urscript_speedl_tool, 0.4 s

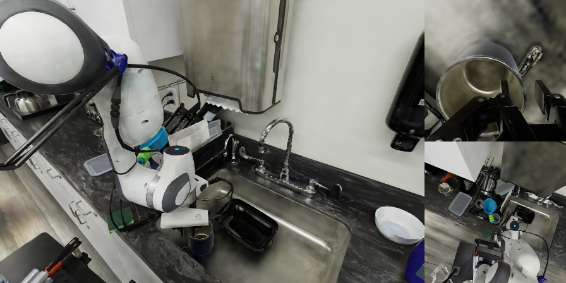R -109 660 498, 0 100 -1, -100 0 -4, 35. Camera 742, -2 51 86, 100 4 0

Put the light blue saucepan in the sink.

speedl(in_tool([0.001, 0.000, -0.031, 0.00, 0.00, 0.00]), a=5)
rq_move(140)
